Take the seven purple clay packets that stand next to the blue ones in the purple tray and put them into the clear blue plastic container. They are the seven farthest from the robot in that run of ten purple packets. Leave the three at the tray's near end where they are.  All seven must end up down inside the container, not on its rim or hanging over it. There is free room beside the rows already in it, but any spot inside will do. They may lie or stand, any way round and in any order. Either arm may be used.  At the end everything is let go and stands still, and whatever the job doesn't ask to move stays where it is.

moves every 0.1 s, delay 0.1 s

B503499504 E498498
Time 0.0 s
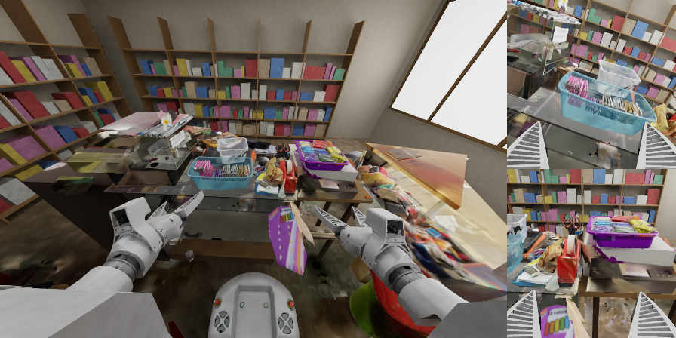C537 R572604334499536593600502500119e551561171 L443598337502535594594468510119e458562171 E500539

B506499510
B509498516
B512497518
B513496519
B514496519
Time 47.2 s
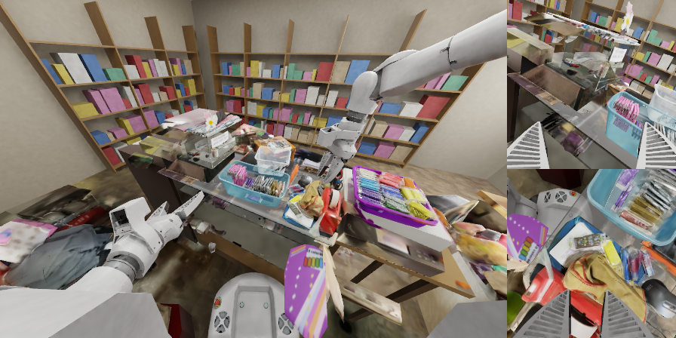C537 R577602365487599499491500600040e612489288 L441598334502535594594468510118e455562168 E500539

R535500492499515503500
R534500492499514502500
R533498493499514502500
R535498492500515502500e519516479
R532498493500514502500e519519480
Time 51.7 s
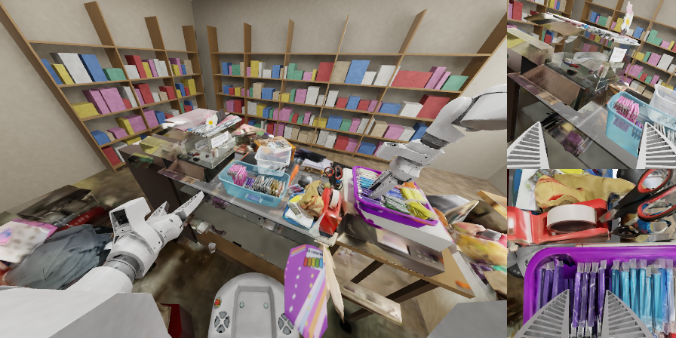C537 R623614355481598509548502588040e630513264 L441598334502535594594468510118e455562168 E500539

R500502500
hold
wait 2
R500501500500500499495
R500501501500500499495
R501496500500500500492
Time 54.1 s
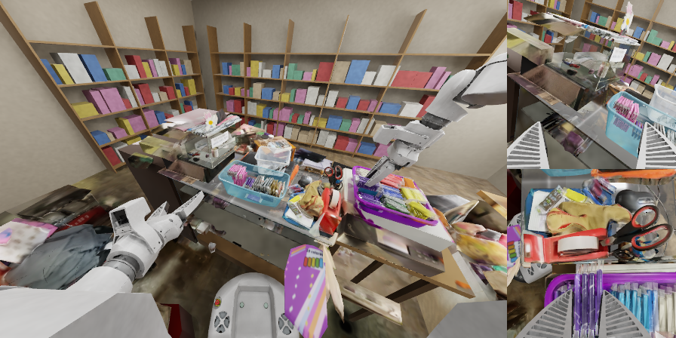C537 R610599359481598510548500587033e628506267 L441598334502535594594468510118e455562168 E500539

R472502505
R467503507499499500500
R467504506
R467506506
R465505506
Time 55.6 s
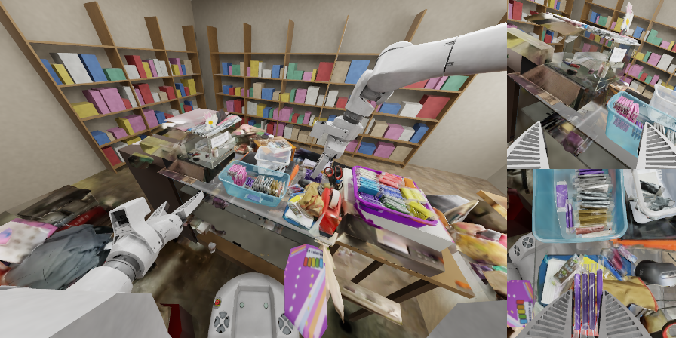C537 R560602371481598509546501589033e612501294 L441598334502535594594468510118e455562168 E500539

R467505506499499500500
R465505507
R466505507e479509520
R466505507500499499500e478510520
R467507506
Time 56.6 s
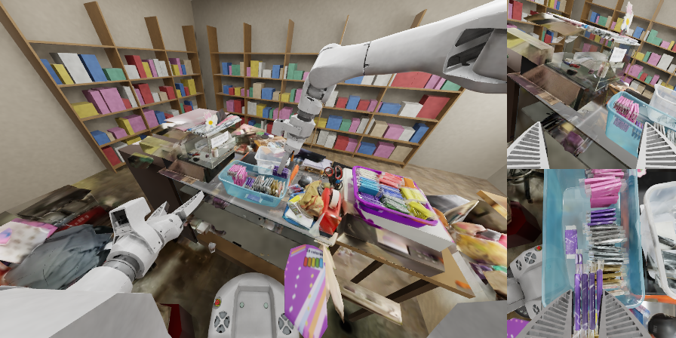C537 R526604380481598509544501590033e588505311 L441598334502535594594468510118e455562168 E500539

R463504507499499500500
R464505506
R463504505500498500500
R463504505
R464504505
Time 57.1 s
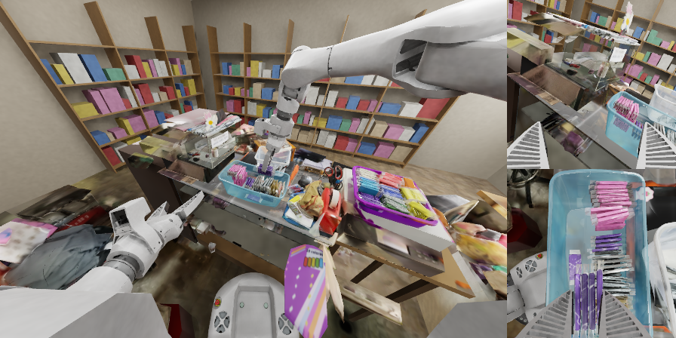C537 R509605385481598508542500591033e572508317 L441598334502535594594468510118e455562168 E500539

R464506506
R462507506
R464508505499498501500
R467516504
R470523505
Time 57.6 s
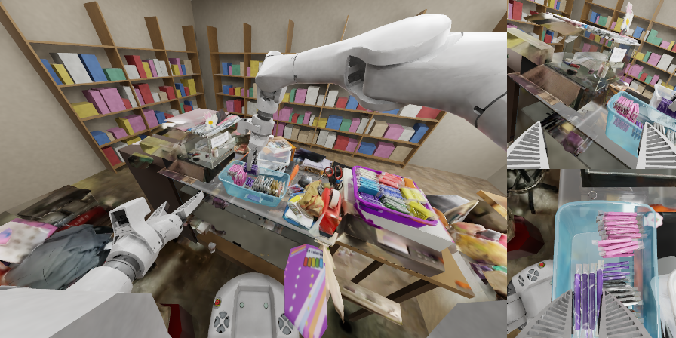C537 R493608389480598508542501591033e554515318 L441598334502535594594468510118e455562168 E500539

R474524502
R480529500
R485535500
R489533498
R493534497
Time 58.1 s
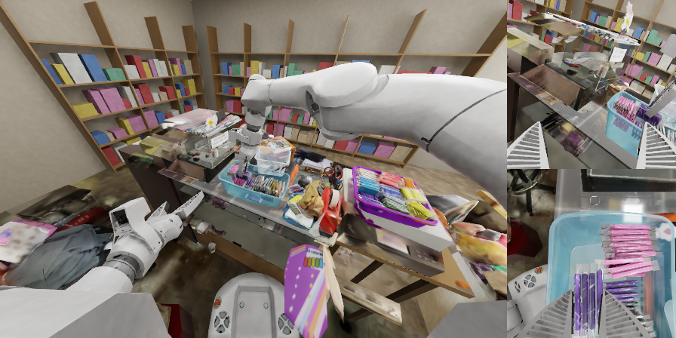C537 R484621391480598508541501591033e540528315 L441598334502535594594468510118e455562168 E500539

R497536497
R498529496
R498525498e488523492
R499524500e486524490
R500526492
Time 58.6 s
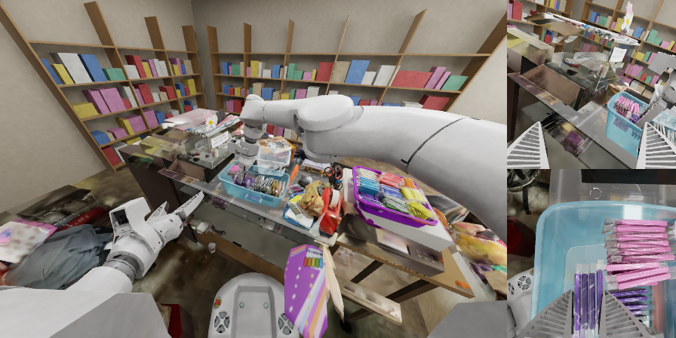C537 R484634392481598509541500591033e535539312 L441598334502535594594468510118e455562168 E500539

R498521494
R497515497
R496513497
R496511497
R497509498
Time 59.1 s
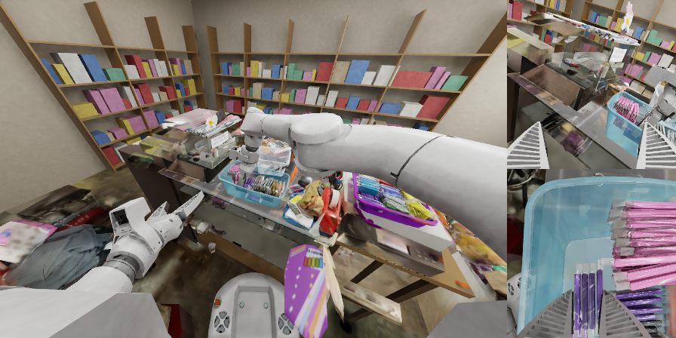C537 R484641390480598508541501591033e531545309 L441598334502535594594468510118e455562168 E500539

R499507499
R499507499
R499507500
R499508500
R500507500
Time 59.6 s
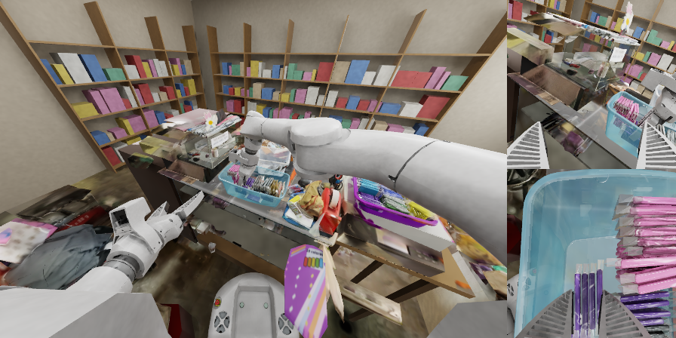C537 R484643390480598508541501591033e530546308 L441598334502535594594468510118e455562168 E500539

R500504500
R499503500
R498503500
R499502499
R500502499
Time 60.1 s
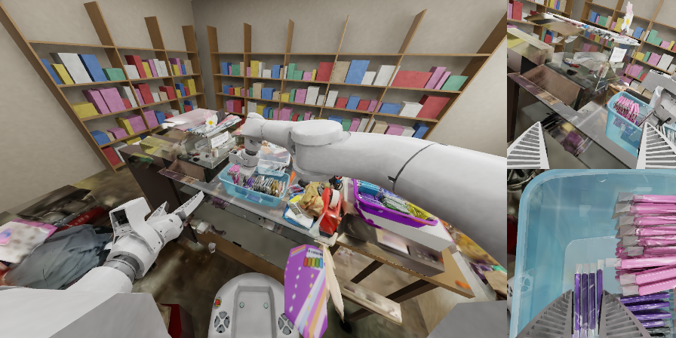C537 R484644390480598509541500591033e530547308 L441598334502535594594468510118e455562168 E500539

hold
hold
hold
R500500500500500500514
R500500500500500500509
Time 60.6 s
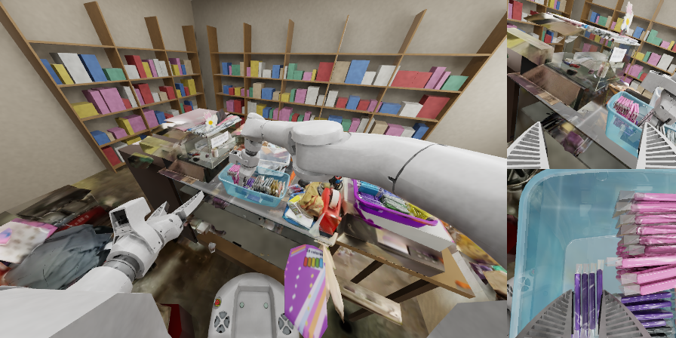C537 R484644390480598509541501591038e530547308 L441598334502535594594468510118e455562168 E500539

hold
hold
hold
hold
R500492500
R500484500
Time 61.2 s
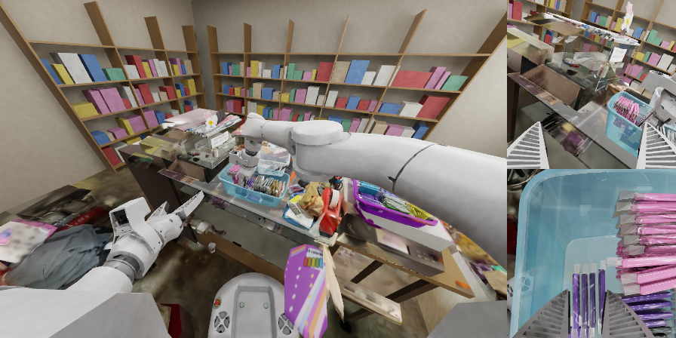C537 R484644390480598508541501591042e532545309 L441598334502535594594468510118e455562168 E500539

R500473501
R500466501e534477522
R501456503e534472521
R505444503e524471515
R508446503500501500540
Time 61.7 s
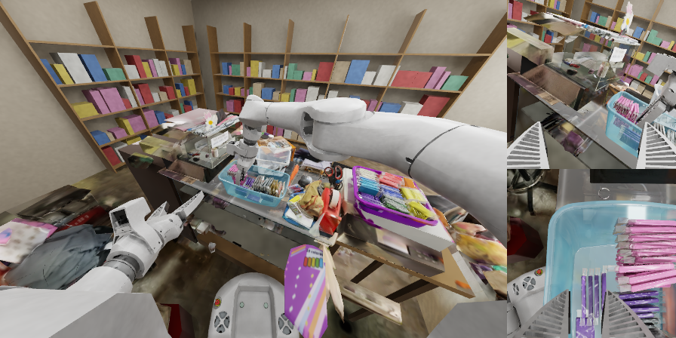C537 R483626389479598508541502591042e539536314 L441598334502535594594468510118e455562168 E500539

R504447503501500500540
R502466505502500499540
R501486504501501500540
R500497502500500500530
R500498502500500500512
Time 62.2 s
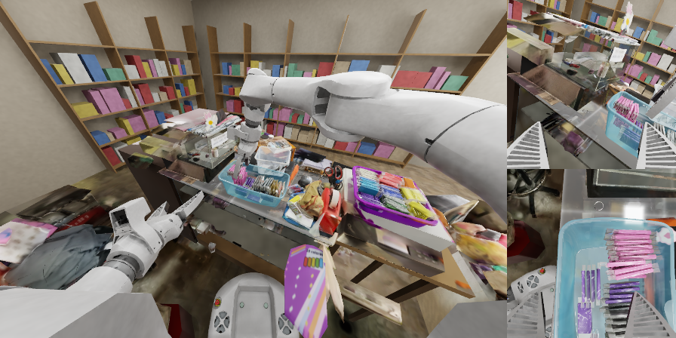C537 R484613389479598507541502591116e542528316 L441598334502535594594468510118e455562168 E500539

R500498503
R500497502
R500498502
hold
hold
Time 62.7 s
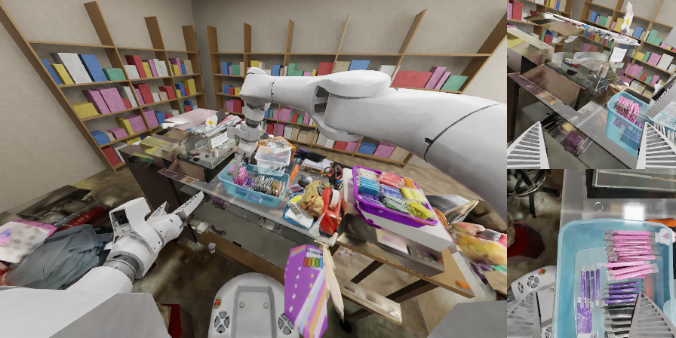C537 R484613390480598508541501591118e541528316 L441598334502535594594468510118e455562168 E500539

hold
hold
hold
hold
hold
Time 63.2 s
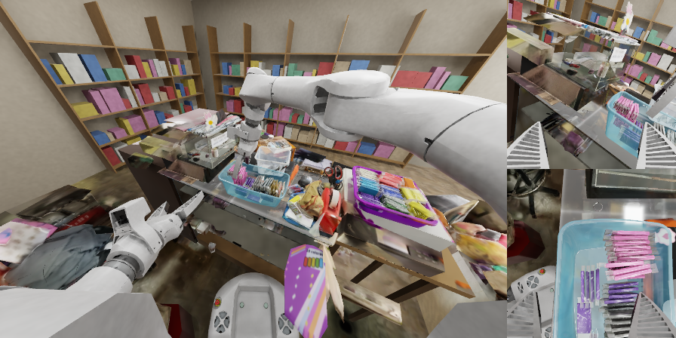C537 R484613390479598508541501591118e541528316 L441598334502535594594468510118e455562168 E500539

hold
hold
hold
hold
hold
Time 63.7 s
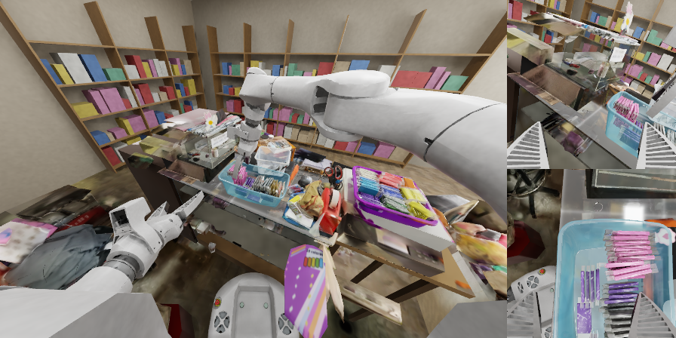C537 R484613390479598508541501591118e541528316 L441598334502535594594468510118e455562168 E500539

hold
hold
hold
hold
hold
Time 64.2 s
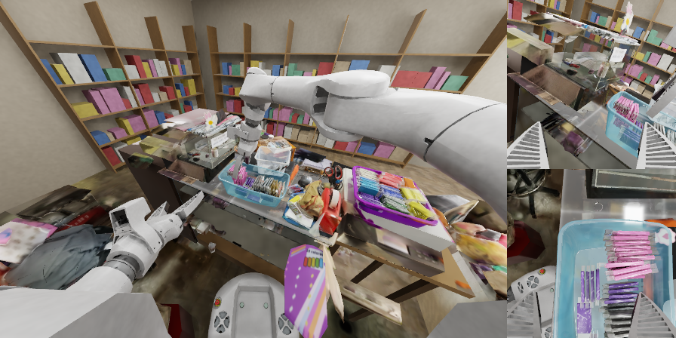C537 R484613390479598508541501591118e541528316 L441598334502535594594468510118e455562168 E500539

done
